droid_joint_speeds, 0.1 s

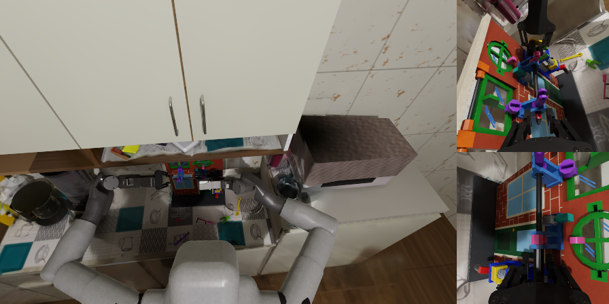R joints 85 35 -88 -94 23 28 27, 553 34 257, 54 59 -61, 73 4 69, 24. L joints -68 67 67 -79 -42 -20 -60, 524 214 295, 33 -85 -41, -82 -4 -57, 23. Camera -78 -32 1231, 63 -2 -77, -1 -100 2

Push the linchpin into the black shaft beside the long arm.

[0.04, 0.10, 0.02, -0.11, 0.02, 0.02, 0.04, 0.67, 0.00, 0.00, 0.00, 0.00, 0.00, 0.00, 0.00, 0.69]
